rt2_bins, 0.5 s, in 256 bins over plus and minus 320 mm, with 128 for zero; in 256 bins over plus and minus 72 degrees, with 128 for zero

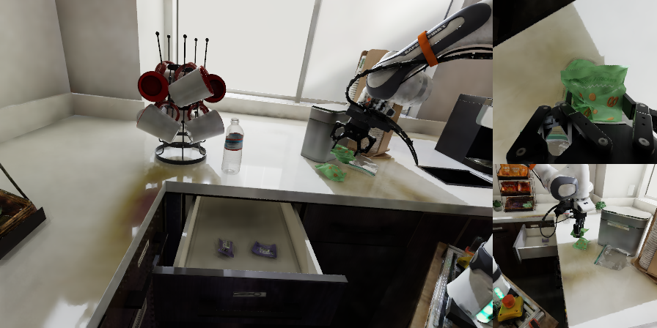R 459 -159 93, 20 7 -98, 93 30 21, 71. Camera 172 682 369, 60 -69 -41, -71 -69 12

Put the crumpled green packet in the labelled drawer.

0 125 168 131 127 129 132 54
